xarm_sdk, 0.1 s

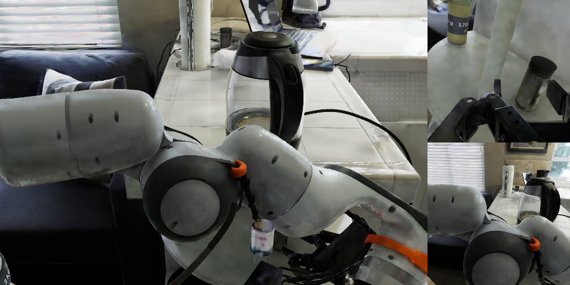R 507 -352 96, 42 87 -24, 90 -38 22, 56. Camera -187 -509 753, 77 41 -49, 47 -88 0
arm.set_servo_cartesian([507.4, -352.2, 95.6, 138.3, -71.0, 107.3])
arm.set_gripper_position(543)

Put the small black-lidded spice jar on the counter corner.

arm.set_servo_cartesian([513.8, -357.8, 79.5, 148.1, -74.7, 93.5])
arm.set_gripper_position(545)
